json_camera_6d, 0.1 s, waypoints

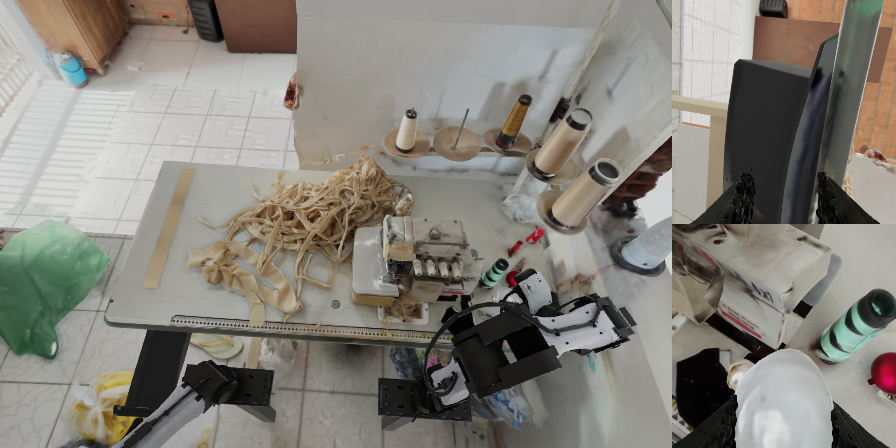R 393 173 887, -31 -20 93, 87 -45 20, 37. L -464 479 934, -17 -71 69, -9 -68 -72, 31. Camera 1000, 1 -52 -86
{"right": {"position": [0.393, 0.173, 0.887], "rotation": [-0.377, -0.872, -0.311, 0.872, -0.447, 0.197], "gripper": 0.037}, "left": {"position": [-0.464, 0.479, 0.934], "rotation": [-0.982, 0.184, -0.048, -0.093, -0.684, -0.724], "gripper": 0.031}}

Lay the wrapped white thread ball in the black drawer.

{"right": {"position": [0.341, 0.135, 0.853], "rotation": [-0.390, -0.860, -0.328, 0.850, -0.473, 0.231], "gripper": 0.032}, "left": {"position": [-0.467, 0.459, 0.886], "rotation": [-0.986, 0.029, -0.166, 0.070, -0.825, -0.560], "gripper": 0.032}}
